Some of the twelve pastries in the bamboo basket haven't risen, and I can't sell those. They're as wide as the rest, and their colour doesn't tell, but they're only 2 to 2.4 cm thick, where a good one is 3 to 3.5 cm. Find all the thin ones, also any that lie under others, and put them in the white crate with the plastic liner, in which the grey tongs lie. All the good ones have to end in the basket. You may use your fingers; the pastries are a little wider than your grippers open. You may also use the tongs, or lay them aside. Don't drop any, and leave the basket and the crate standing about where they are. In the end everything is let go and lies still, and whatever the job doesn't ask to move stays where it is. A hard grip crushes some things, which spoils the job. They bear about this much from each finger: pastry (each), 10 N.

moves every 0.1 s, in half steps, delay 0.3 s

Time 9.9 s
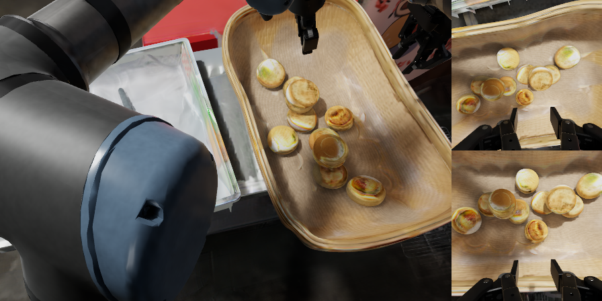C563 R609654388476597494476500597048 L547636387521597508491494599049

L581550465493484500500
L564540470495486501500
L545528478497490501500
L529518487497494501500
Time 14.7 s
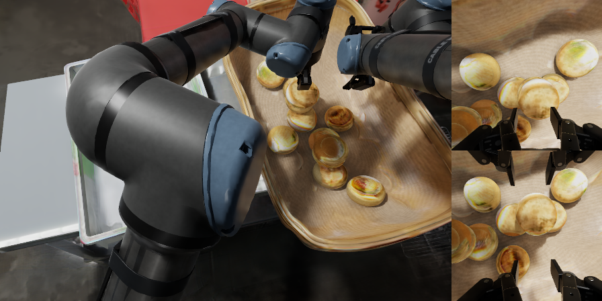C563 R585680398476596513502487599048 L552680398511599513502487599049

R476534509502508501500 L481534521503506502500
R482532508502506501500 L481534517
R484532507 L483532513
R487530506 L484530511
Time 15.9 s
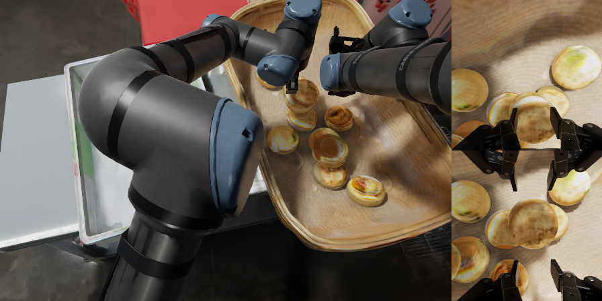C563 R578691401477596517508485599048 L547692403509599515508485599049

R495514504 L492512505
R496514502 L492512505
R496514502 L492510505
R497512501 L494510503
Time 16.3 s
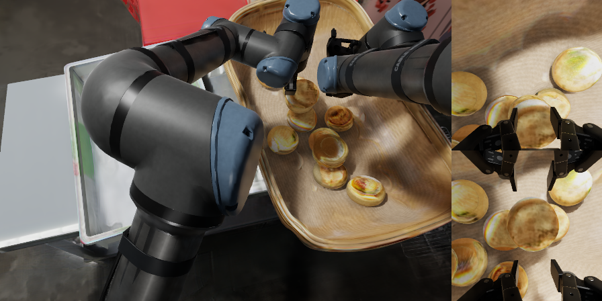C563 R577693402477596517508485598048 L547693404509599515508485598049

R497512501 L494510503
R496510502 L494510503
R496510502 L494510503
R496510502 L494510503
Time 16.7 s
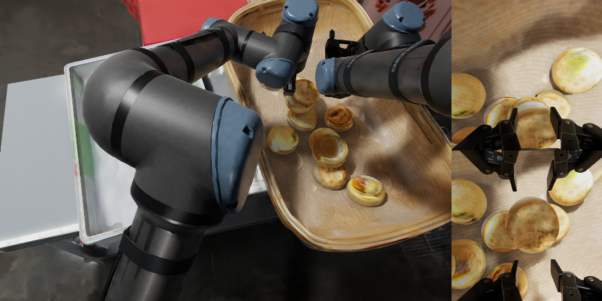C563 R576694402477596517508484598048 L546695404509599515508484598049

R496510502 L494510503
R498510503 L494510503
R498510503 L494508503
R498510503 L494508503
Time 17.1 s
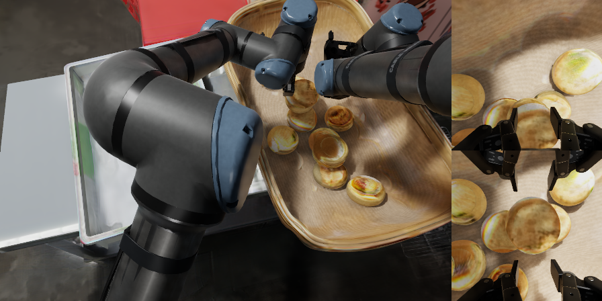C563 R576695402477596517508484598048 L546695404509599515508484598049

R498508503 L494508503
R498506503 L495506501
R499504502 L496504502
L497504501
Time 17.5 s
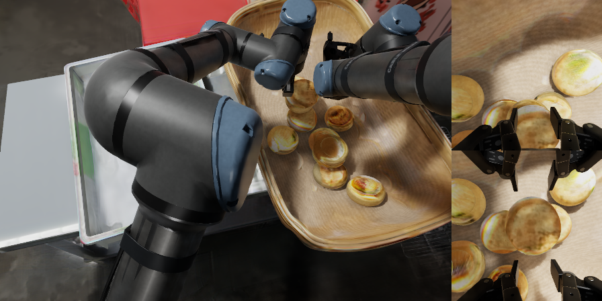C563 R576696402477596517508484598048 L545696405509599515508484598049

L497502501
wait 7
R500508500 L500508500
R499514502 L499514502
R501520503 L501520503
R501524503 L501524503
R501524503 L501524503
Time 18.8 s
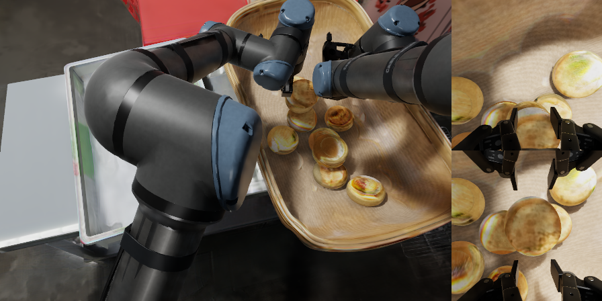C563 R576697403477596517508484598048 L545697405509599515508484598049

R501520503 L501518503
R501518503 L501516503
R501516503 L502514504
R501516503 L501514505
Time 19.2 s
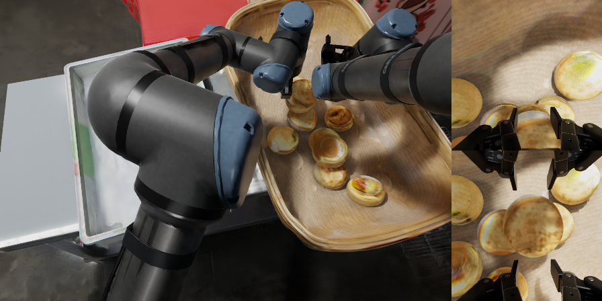C563 R576699403477596517508484598048 L545700405509599515508485598049

R501514503 L501514505
R501514503 L501512505
R501514503 L500512504
R499512502 L501510503
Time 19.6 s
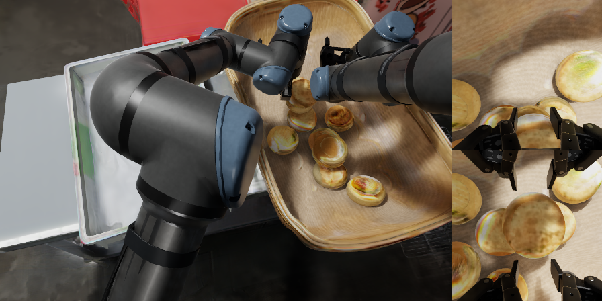C563 R576701403477596517508484598048 L545702405509599515508485598049

R499512502 L501508503
R499510502 L501508503
R499510502 L501508503
R501508503 L501508503
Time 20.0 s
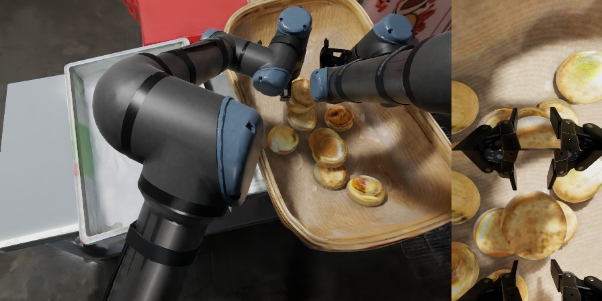C563 R576703403477596517508484598048 L545703406509599515508485598049

R502508501 L502508504
R502508501 L502508504
R500508500 L502506504
R500508500 L502506504
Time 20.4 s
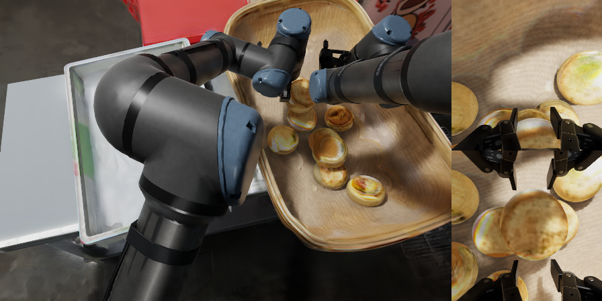C563 R575704404477596517508484598048 L545705406509599515508485598049

R501510503 L501506503
R501510503 L501506503
R501508503 L501506503
R500506500 L501504503
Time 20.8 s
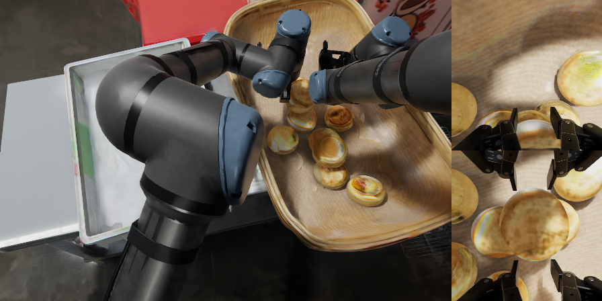C563 R575705404477596517508484598048 L545706406509599515508485598049

L501504503
hold
hold
hold
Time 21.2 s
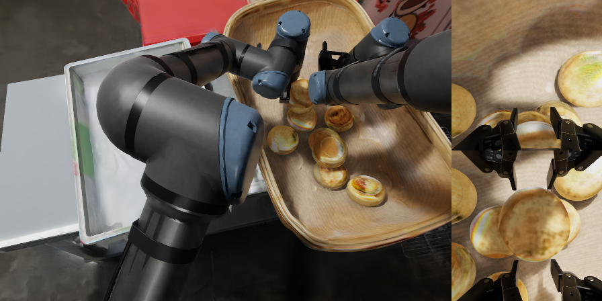C563 R575706404477596517508484598048 L545706406509599515508485598049

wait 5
R499500502 L503500499
R496500502 L505500499
R495498501 L505500499
R492498502 L508500498
R492498502 L509500496
R492498502 L509500496
R492498502 L509500496
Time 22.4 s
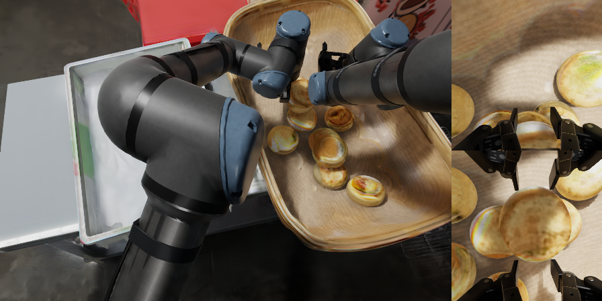C563 R575706404477596517508484598048 L545706407509598515508484598049

R492498502 L508500498
R494498503 L506502497
R495498501 L505500499
R495498501 L505500499
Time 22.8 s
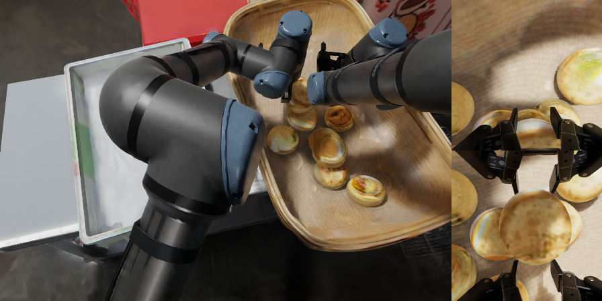C563 R575706404477596517508485598048 L546706406509598515508484598049

R496498502 L505500499
R496498502 L505500499
R496498502 L504500498
R496498502 L504500498
R496498502 L504500498
R496498502 L504500498
R496498502 L504500498
R497500501 L504500498
R496500500 L504500498
R496500500 L504500498
R497496501 L504496498
R498492499 L502492497
R499480497 L503480495
R499468497 L504468493
R500458496 L504456493
R499452495 L504448493
R499450495 L504446493
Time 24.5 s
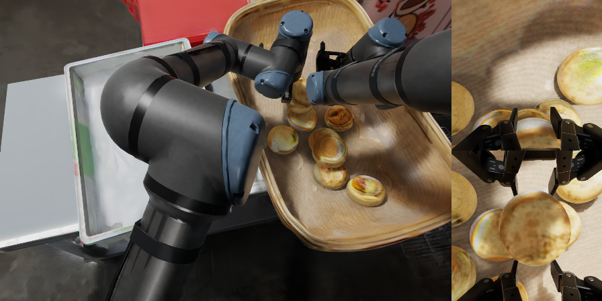C563 R574706404478596517509485598048 L546707406508599515508485598049

R499448495 L504446493
R499450495 L504448493
R499462495 L503458495
R500474496 L503470495
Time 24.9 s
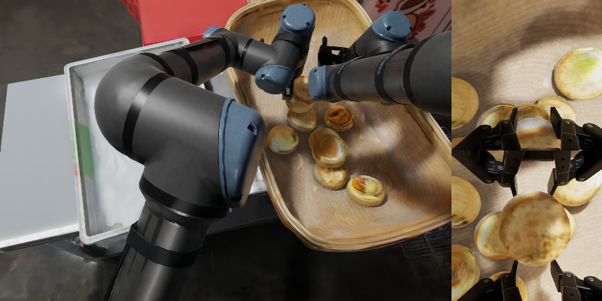C563 R574700404478596517509484598048 L546701406508599515508485598049

R499486497 L503480495
R499492497 L504488498
R499496497 L504492498
L504494498
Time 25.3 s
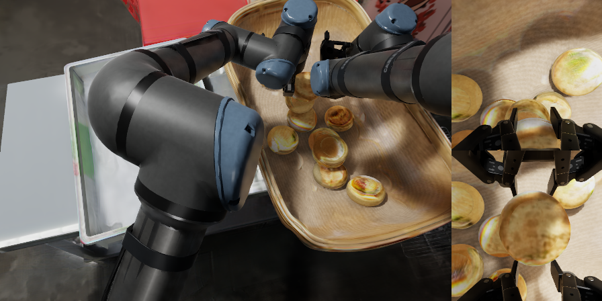C563 R574696403478596517508484598048 L546697405508599515508485598049

L504494498
L504494498
L503494499
L503496499
L503496499
L503496499
L503496499
L503496499
L503496499
L503496499
L503496499
R490490497 L496488495
R483482493 L487480490
R477474488 L480472486
R471468485 L476466486
R470466484 L474464485
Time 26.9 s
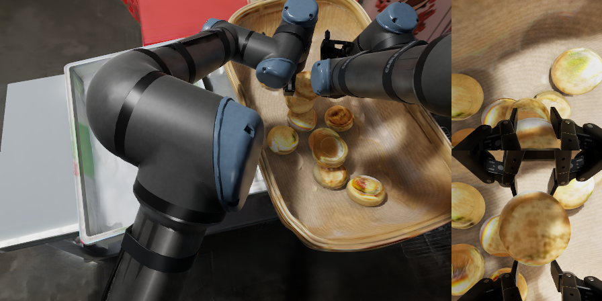C563 R574695403478596517508484598048 L546696405508599515508485598049

R468466483 L472462484
R468464483 L472462484
R470468484 L474464485
R470468484 L474464485
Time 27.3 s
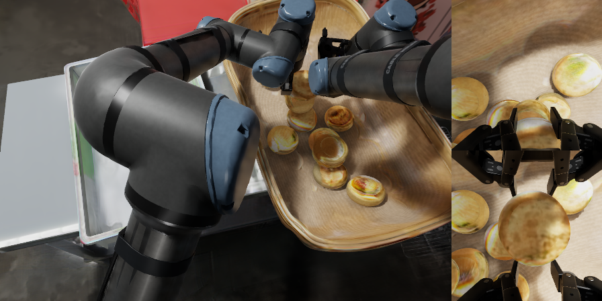C563 R571692401478596517508484598048 L544693403508599515508485598049

R470468484 L474464485
R469466482 L472464484
R469464482 L472462484
R467464481 L471462483
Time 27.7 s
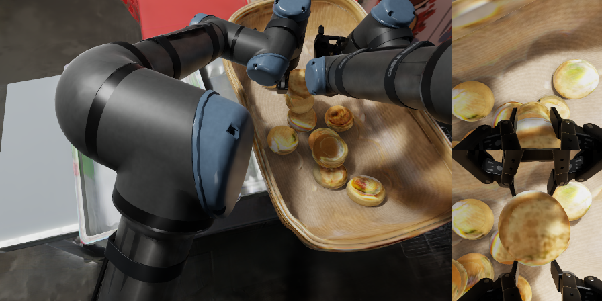C563 R567688399478596517508484598048 L540688401508599515508485598049

R466464482 L471462483
R466464482 L471462483
R470468484 L474466485
R470468484 L474466485498502499500
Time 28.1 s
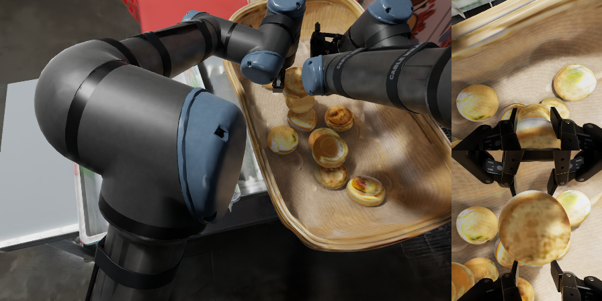C563 R564684397478596517508484598048 L536684399508599515508485598049

R471468483499500502500 L474466485
R469468482 L473464482
R469466482 L472464481
R466466482 L472464481
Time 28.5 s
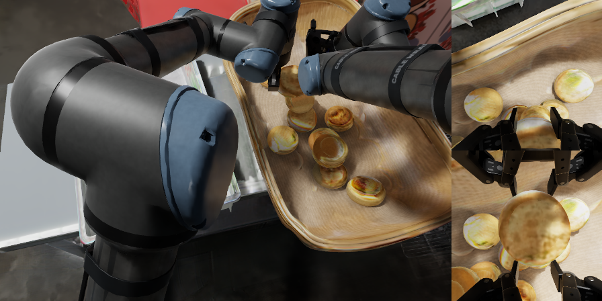C563 R560680395478596517509484598048 L532680397508599514508485598049

R466464482 L471464483
R466464482497500501500 L471464483
R470468484 L472466484
R468470483 L472468481
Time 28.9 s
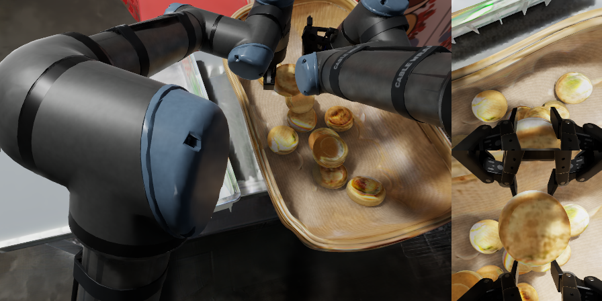C563 R557676393477596517509485598048 L529677396508599514509486599049

R466472482 L470470480498500499500
R465474481 L468472479
R464474479 L467474478
R461474479498500499500 L467474478
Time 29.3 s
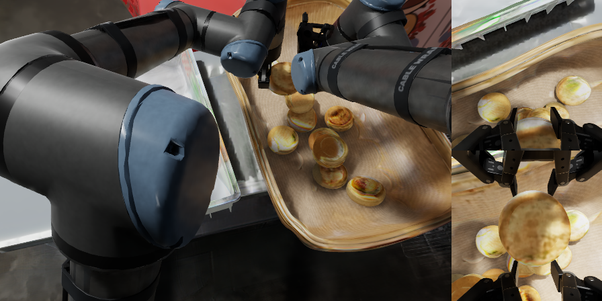C563 R553672391477596516509486599048 L525672393508599514509486599049

R461474479 L465474477498500499500
R463476480 L466476480
R461480479 L464480479
R459486478497500501500 L464484479497500498500
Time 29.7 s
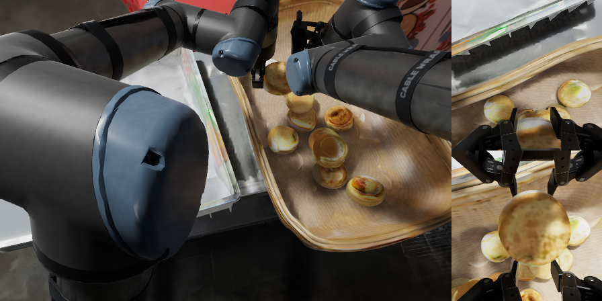C563 R549669389477596516509486599048 L522670391508599513509486599049

R458490477 L463490476
R457492475 L461492475
R457494475 L460494474
R454494475497500501500 L460494474497500501500
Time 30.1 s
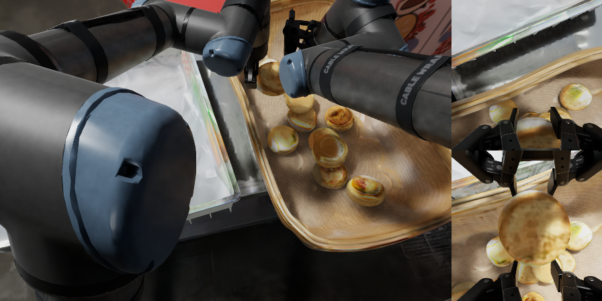C563 R545667387477596515509487599048 L517667389509599512509487599049

R456494476 L459494476
R461496479 L466494480
R461496479497500501500 L466496480498500499500
R461498479 L464496479497500498500
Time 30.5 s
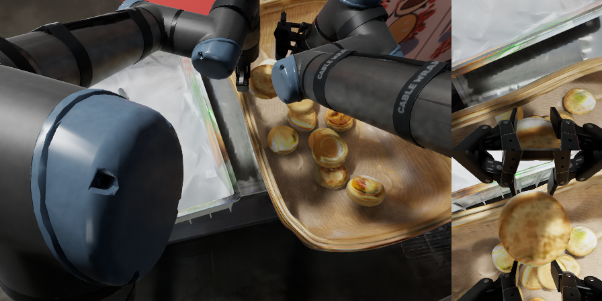C563 R539666383477596514509488599048 L512666385509599511509488599049

R458498477 L462498478
R458498477496500500500 L460498477
R456498476 L459498476497502498500
R456498476 L459498476
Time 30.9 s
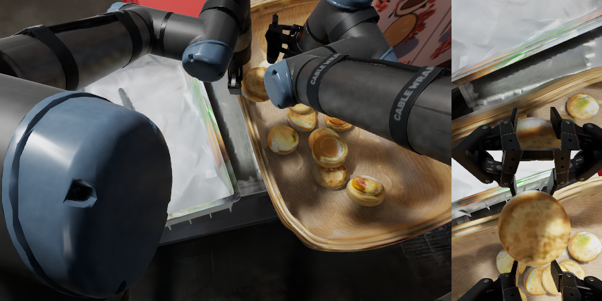C563 R535665381477597513509489599048 L507666383509599510508489599049

R456500476 L459498476
R460500477 L463500476
R460500477498500499500 L463500476497500501500
R459500478 L462500478
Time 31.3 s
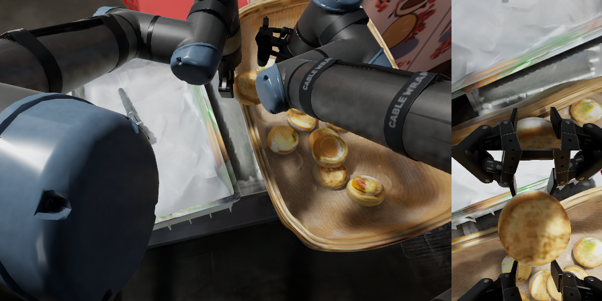C563 R530665378477597511509491599048 L502666381509599509509491599049

R458500477497500501500 L460500477
R456500476 L459500476497500501500
R454500475 L459500476
R454498475497500501500 L459500476497500498500
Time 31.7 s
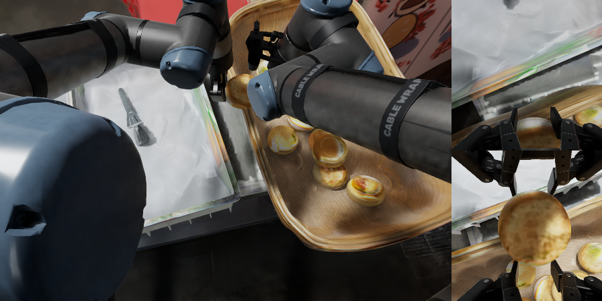C563 R525666375478597510509491599048 L497666377509599508509492599049

R454498475 L459500476
R459498478 L462500478
R459500478497500501500 L463502476
R459502478 L463502476498500499500
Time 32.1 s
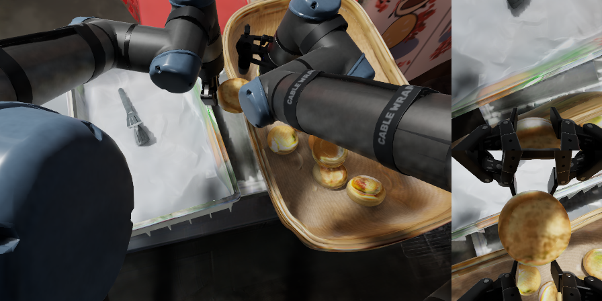C563 R520666373477597509509493599048 L493666375509599507509493599049

R458502477496500500500 L460504477
R456504476 L460504477496500500500
R456504476 L459504476
R456504476 L459504476
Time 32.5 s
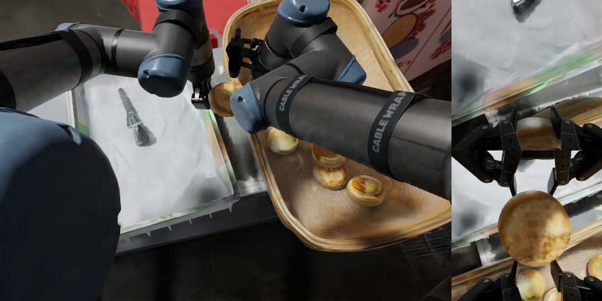C563 R515666370477597508509494599048 L487666372509599505509494599049

R454506475 L459504476
R459506478497500501500 L465504477
R461510479 L467510478
R463514480 L467514481498500499500
